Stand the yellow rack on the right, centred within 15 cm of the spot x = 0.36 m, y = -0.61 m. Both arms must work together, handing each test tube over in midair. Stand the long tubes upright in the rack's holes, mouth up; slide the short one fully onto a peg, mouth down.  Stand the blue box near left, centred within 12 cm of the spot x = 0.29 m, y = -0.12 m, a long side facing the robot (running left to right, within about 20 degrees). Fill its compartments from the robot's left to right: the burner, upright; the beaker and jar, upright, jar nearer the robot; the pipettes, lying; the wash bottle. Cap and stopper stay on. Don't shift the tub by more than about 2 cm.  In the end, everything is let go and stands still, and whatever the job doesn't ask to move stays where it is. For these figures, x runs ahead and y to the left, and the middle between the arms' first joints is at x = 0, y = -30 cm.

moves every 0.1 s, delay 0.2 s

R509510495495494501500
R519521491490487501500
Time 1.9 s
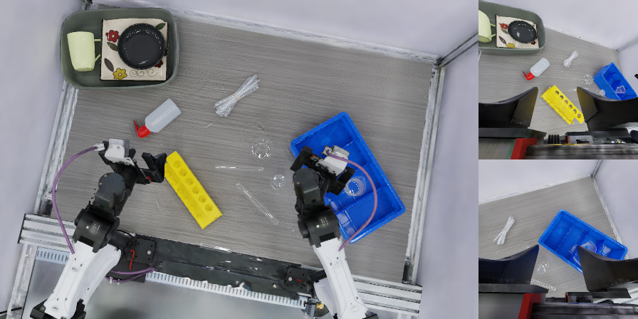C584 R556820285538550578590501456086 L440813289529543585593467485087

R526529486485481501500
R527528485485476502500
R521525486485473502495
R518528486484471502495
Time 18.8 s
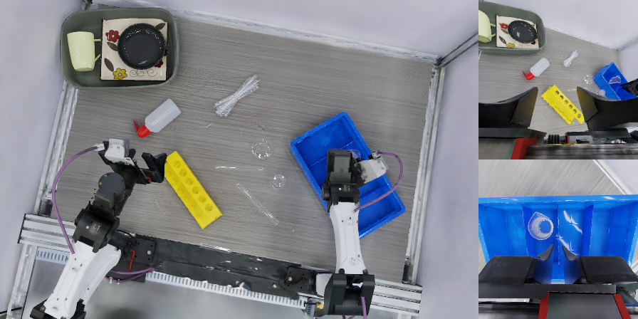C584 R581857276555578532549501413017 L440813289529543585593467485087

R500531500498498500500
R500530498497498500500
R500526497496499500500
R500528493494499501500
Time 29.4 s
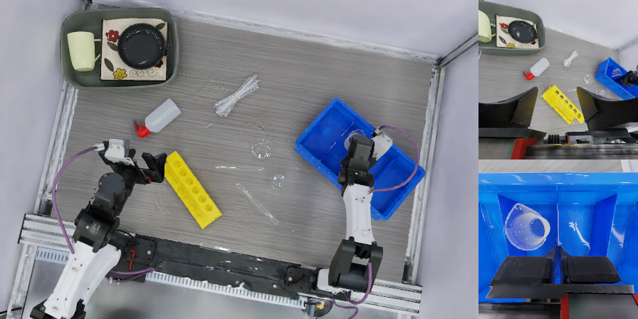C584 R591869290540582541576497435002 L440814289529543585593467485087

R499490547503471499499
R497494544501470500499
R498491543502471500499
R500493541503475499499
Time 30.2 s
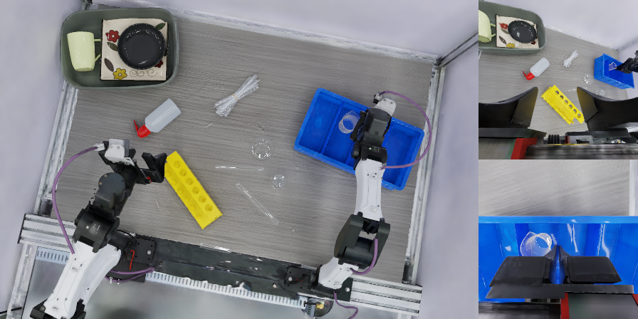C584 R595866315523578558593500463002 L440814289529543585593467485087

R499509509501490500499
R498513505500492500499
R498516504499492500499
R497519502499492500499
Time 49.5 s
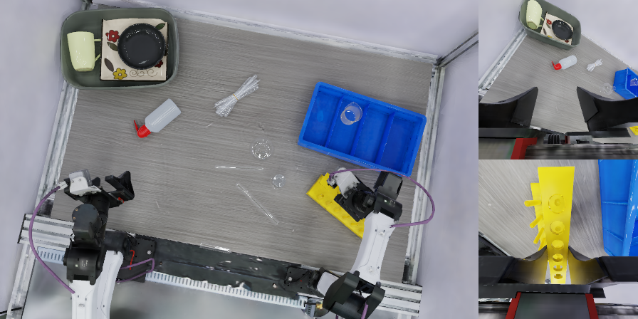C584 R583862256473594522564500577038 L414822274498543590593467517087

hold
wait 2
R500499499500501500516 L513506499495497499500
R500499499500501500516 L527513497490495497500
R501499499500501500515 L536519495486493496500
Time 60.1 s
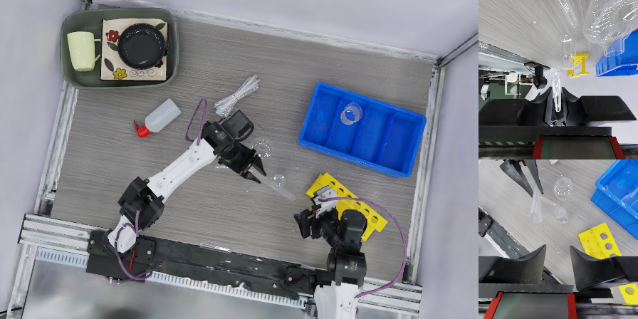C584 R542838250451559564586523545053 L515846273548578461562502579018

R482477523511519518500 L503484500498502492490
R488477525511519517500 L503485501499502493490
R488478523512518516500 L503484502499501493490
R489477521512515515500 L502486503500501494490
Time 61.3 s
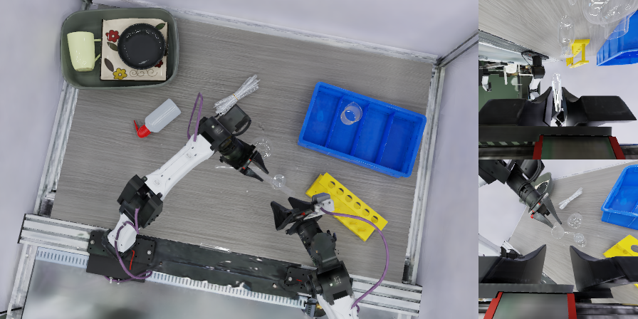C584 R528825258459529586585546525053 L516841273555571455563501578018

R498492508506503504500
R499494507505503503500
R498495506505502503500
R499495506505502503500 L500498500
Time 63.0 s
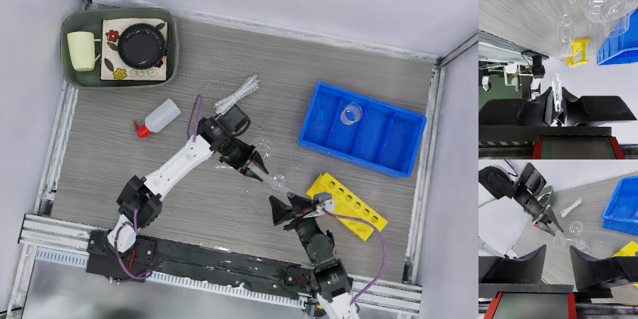C584 R526822261461521590584549524053 L516840273555570456563500578018

R495501513501500501500
R496501511
R497502510500500500500
R497502509
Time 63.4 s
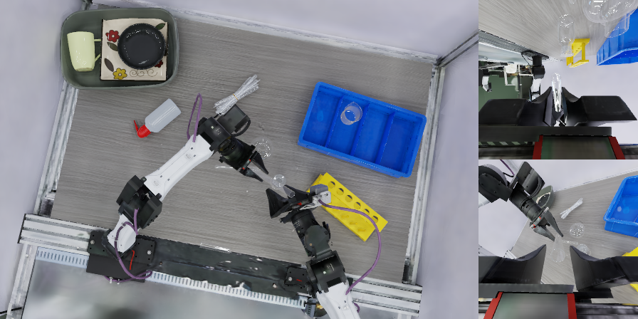C584 R525824266461522589584549524053 L516840273555570456563500578018

R498501507
R498500507500500500493
R498499507500500500493
R498500507500500500495
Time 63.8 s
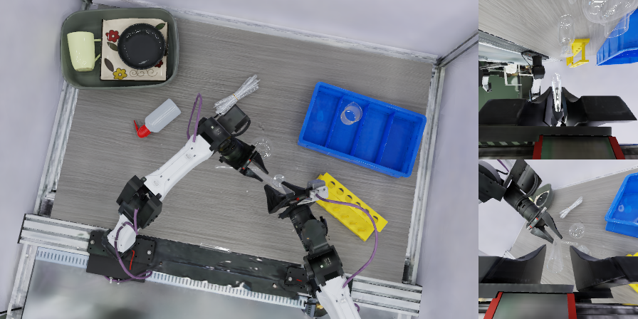C584 R524827268461524589584549523052 L516840273555571456563500578018

R498496505501500501492
R499493503502500501492
R499492502502500501494
R500492502
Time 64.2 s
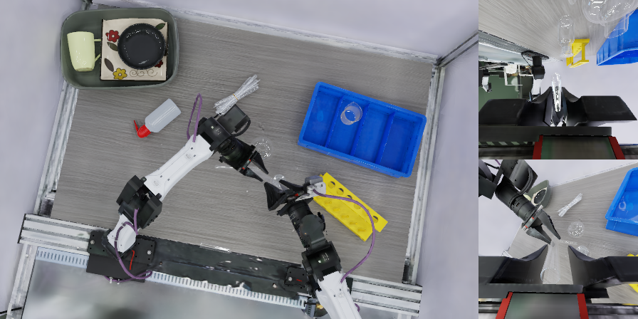C584 R523829270462527588584549522042 L516840273555571456563500578018

R500493501
R500493501
R500493501502500501461
R500493501502500501461
R501494502502500500475
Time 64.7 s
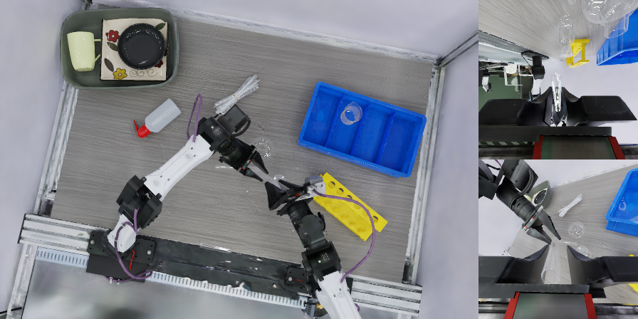C584 R523829270461526588584550522033 L516840273555571456562500578018

R502496501501501499483
R501496501501501500483
R501496501501500500483
R502496501
R501497501
R501497501
R501497501
R501498501
R501498501
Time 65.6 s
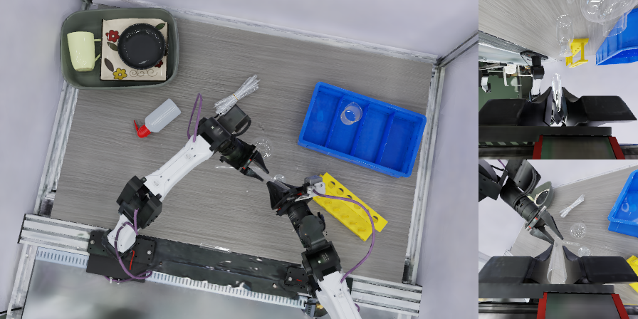C584 R522828270460525588583550523018 L516840273556571457562499578018

R501498501
R501498501
R501498501
R501498501
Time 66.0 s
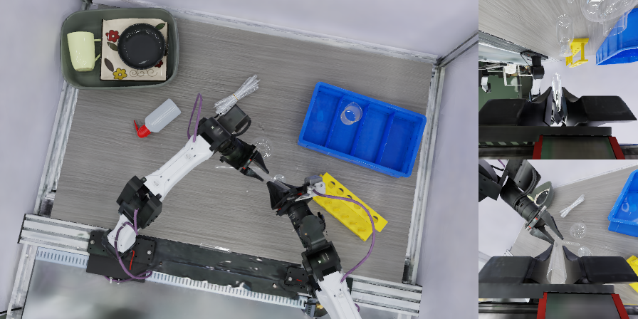C584 R522828270460525588583550523018 L516840273556571456562499578018

hold
hold
hold
hold
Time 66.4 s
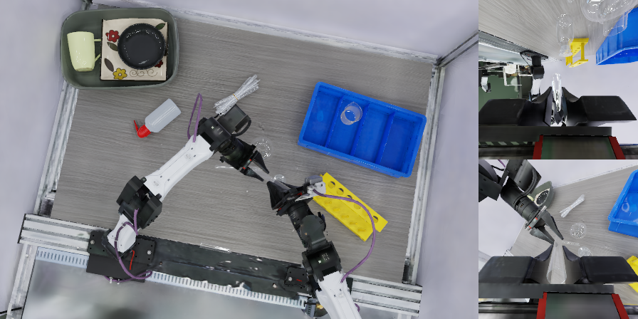C584 R522828270460525588583550524018 L516840273556571456562499578018

L499502500500501500531
L499502500500501500531
L499502500500500500528
R497503498
R496506497 L502501502
R496507497 L502501502
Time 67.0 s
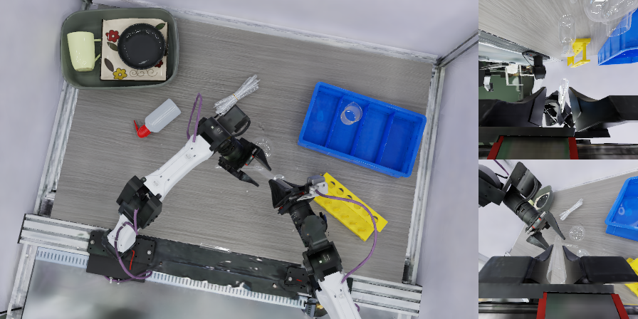C584 R523826271462523589584549523018 L515840272555571455563500577048

R497507497 L502501502
R498507498 L490492506501502500500
R498507498 L478484509503506500500
R498507498 L473479511503507500500
R498506498 L476485510508513499500
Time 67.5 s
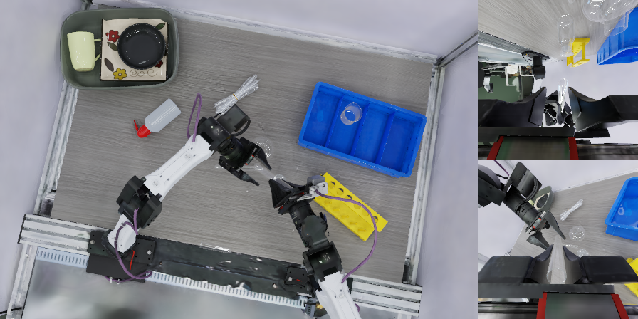C584 R523826271462523589584549523018 L515839273555571456564498577048

R498506498 L481498504511518499500
R513507493494500495490 L487508499512521499500
R527507489490500491490 L489514497513520500500
R539506486487501487490 L489512498513519499500
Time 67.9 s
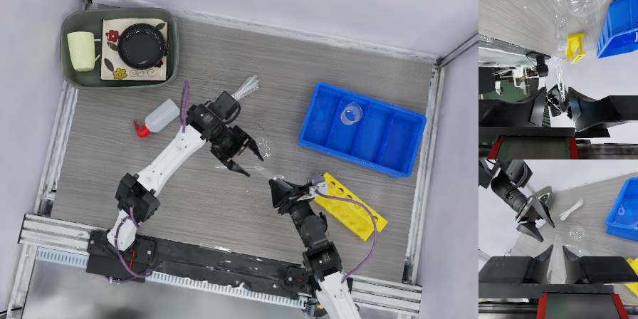C584 R523826271462523589584549523018 L510833279555572457570489571048

R545499484487500486490 L490510499513518499500
R543499480486497485490 L492510500514518498500
R540505477484495484490 L493511500513518498500
R539507475483494484490 L493513500513518499500
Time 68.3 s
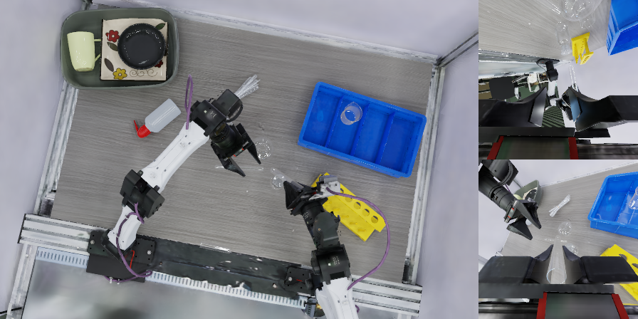C584 R535826269469535588589543514018 L507836279550576457580480557048

R538507474482493484490 L494512500513518498500
R538505475483493485490 L494512500513518499500
R539505476483494486490 L494511499514518498500
R538503477484495487490 L494511499514518498500
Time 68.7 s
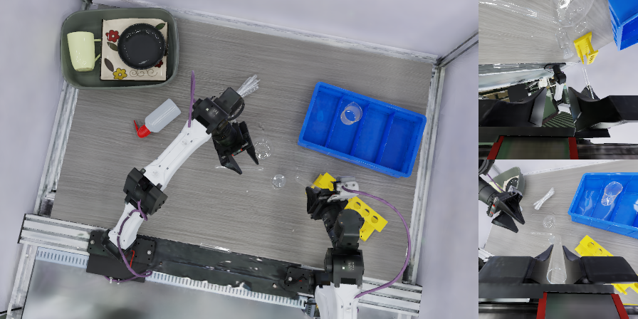C584 R550825265477549584595530508018 L506838280546579459586471542048

R538500478486496487490 L494511499514518498500
R539498478486496487490 L495511499514519499500
R539497478486496487490 L496511499514519499500
R540496479486496487490 L497512499514520498500
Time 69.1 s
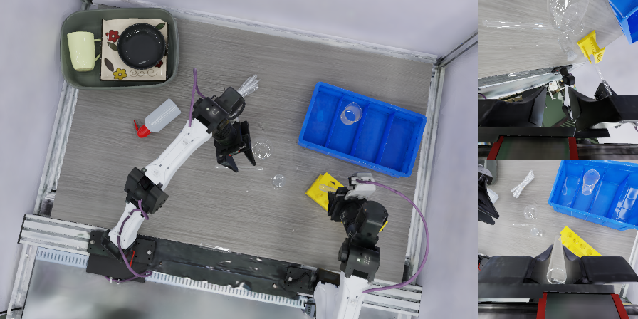C584 R565826262486564575598518503018 L504840281543582462590465527048

R525499482489495491490 L497510498510515499500
R527498485491497492490 L497510499511516499500
R531496488492500492490 L496511500511518499500
R535493491494503493490 L497512499512518500500
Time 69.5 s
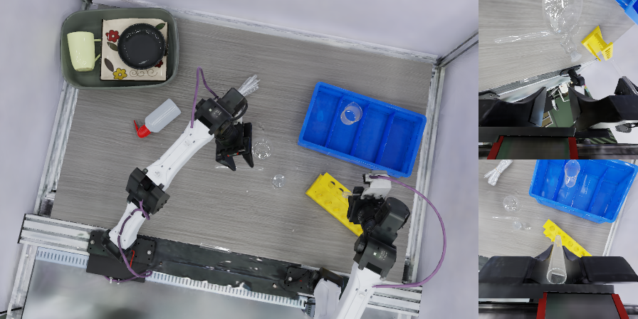C584 R576825259494572569600508501018 L503842281541584465591461512048

R526505491494502495490 L497513500514521499500
R512517488494500497490 L496514500515523499500
R504516488495499499490 L495515501517526498500
R501514490496500500490 L495516503518527497500
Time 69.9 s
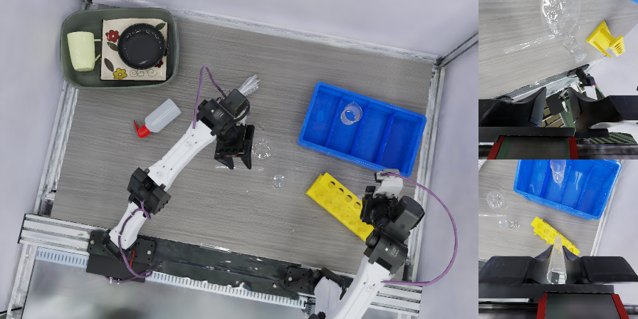C584 R586825258500576565600501499018 L502845281537587467591459494048

R502504493 L495516504518528498500
R502501494 L495517504518529498500
R501501495 L494516503518529499500
R501501495 L494517503518530499500
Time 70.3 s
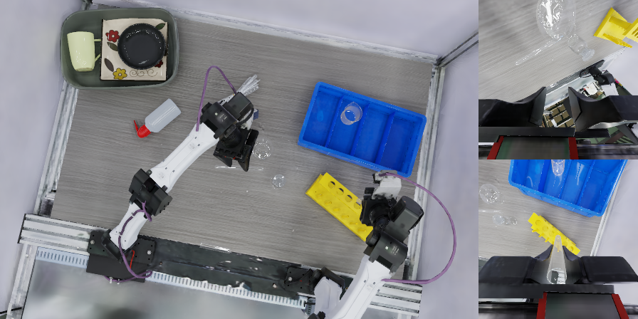C584 R586828257500578563600501500018 L500848282533590471585458468048

R501501495 L494516503518530499500
R500502496 L494512504518530498500
R500502497 L495508505519530498500
R499502498 L495505506519530497500
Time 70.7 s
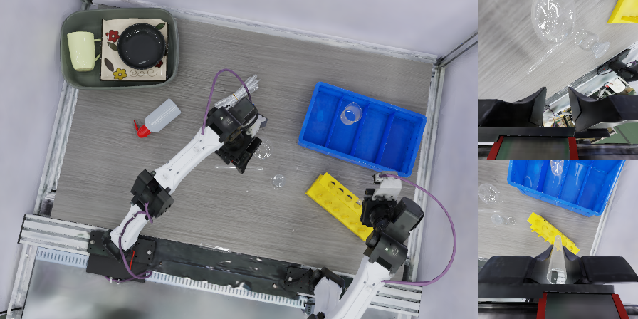C584 R587828256501578563600500499018 L498854282527593475574463443048

R499501498 L496501506520530497500
R499501499 L496498506520530496500
R499501499 L497497507520530496500
L498498508520530496500
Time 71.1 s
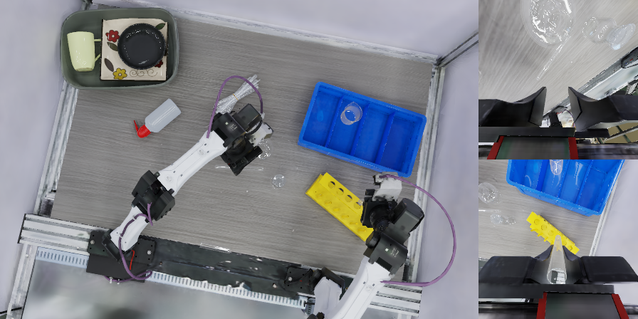C584 R587828256501578563600499499018 L496859282521595479556471423048

L499499509520530497500
L499500509520531497500
L499499507519529498500
L499497506517526498500
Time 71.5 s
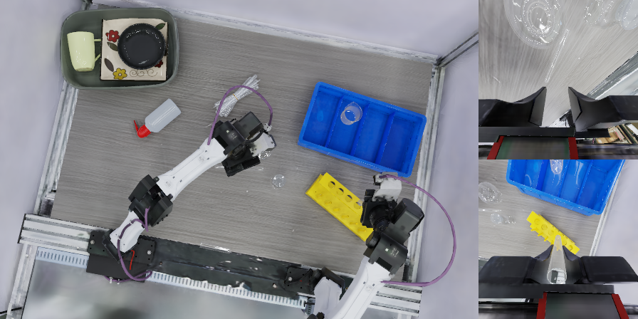C584 R587828255501578562600500499018 L494862283519597486534480408048

L500494505515521497500
L500493505513518497500
L499494503512516498500
L499494502511516498500
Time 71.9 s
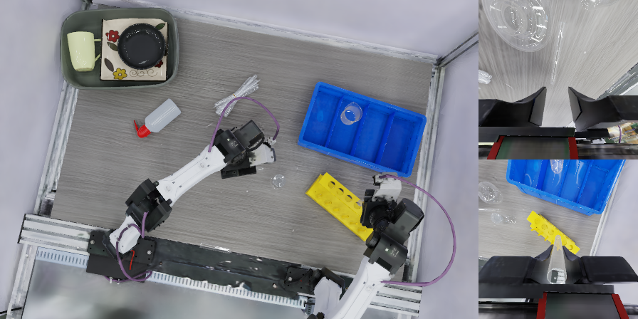C584 R587829255500578562600500499018 L493865283516598492513490401048

L500494501510514498500
L502492502508510498500
L503490503507507498500
L504489503506505498500
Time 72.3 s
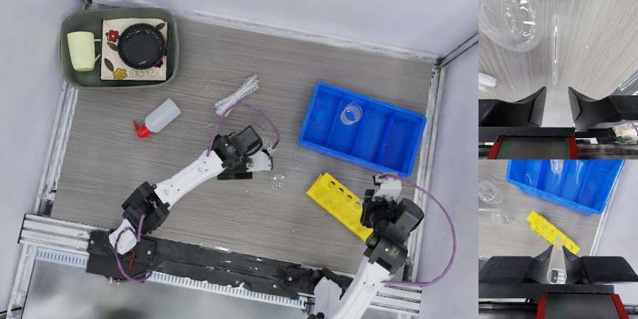C584 R587829255500578562600500499018 L491866282516599495501494400048

L503489502506504498500
L503489501505503498500
L503489501505503499500
L503490501504502499500
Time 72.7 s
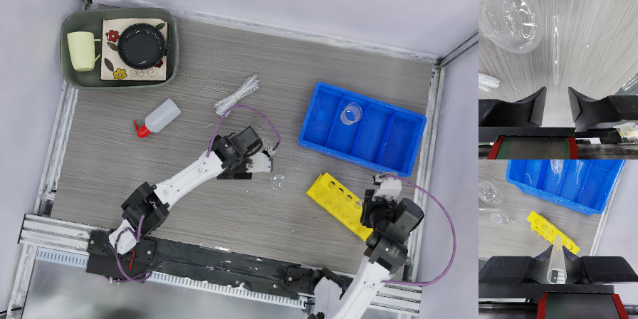C584 R587829255500578562600500499018 L491866283516599496499496400048

L502493501503502499500
L501497501
hold
hold
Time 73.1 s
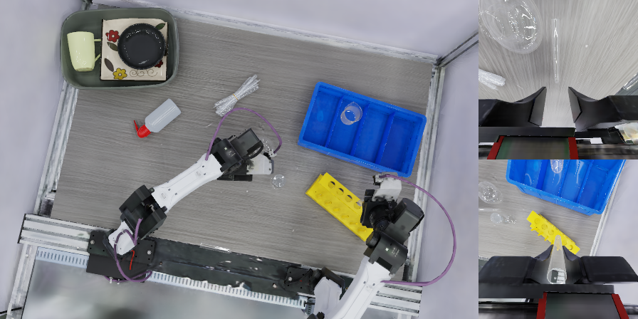C584 R587829255500578562600500499018 L492864283517599499496500400048

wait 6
R499501499
R499502497
R499503496
R499505495
R498507495
R497509496
R498510498
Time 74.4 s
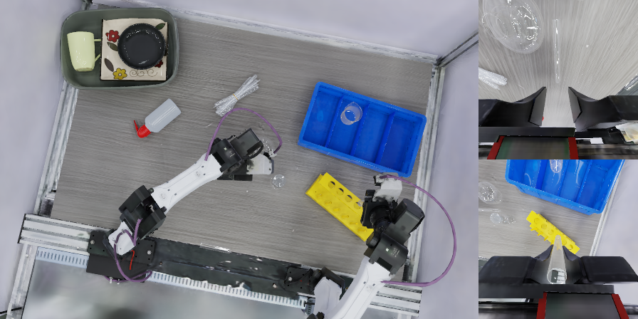C584 R587829255501579562600500499018 L492864283517598500496501400048

R499509500
R500509501
R501508502502499498490
R501508502502499498490
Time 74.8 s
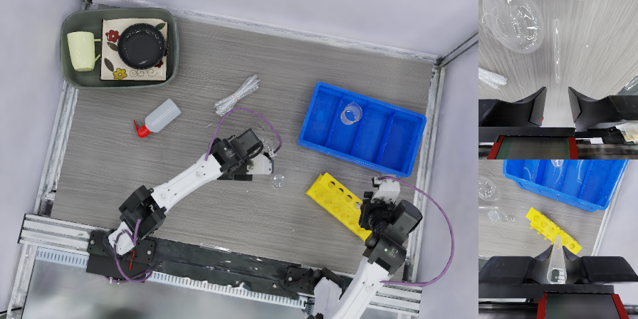C584 R586832254500580560600501499018 L492864283517598500496501400048

R501508502502499498490
R501508502502499498490
R500508501502499498490
R500506501502499498490
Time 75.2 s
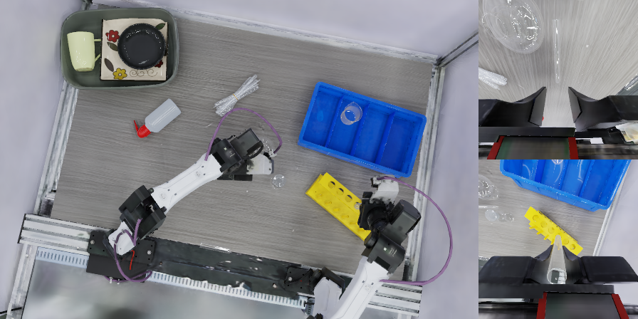C584 R586834254500580560600502499018 L492864283517598500496501400048

R500504501
R500503501
R500502501
R500502501
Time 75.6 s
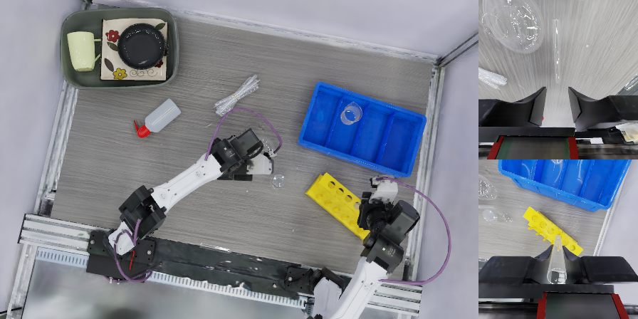C584 R586836254500579561600501499018 L492864283517598500496501400048

R500502501
hold
hold
hold
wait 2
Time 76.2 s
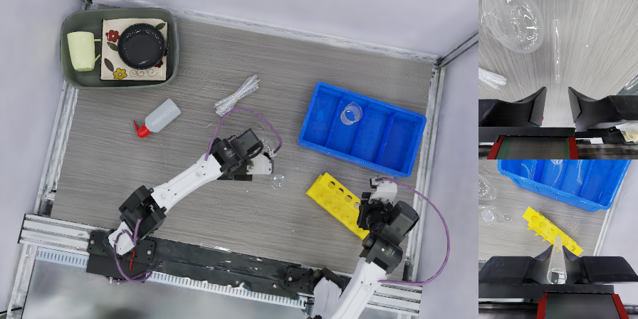C584 R586836254500579562600500499018 L492864283517598500496501400048

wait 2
R501504501501500500490 L502506501
R502508502502500499490 L504512503501500498500
R502513503 L504518503
R502515504 L504523502
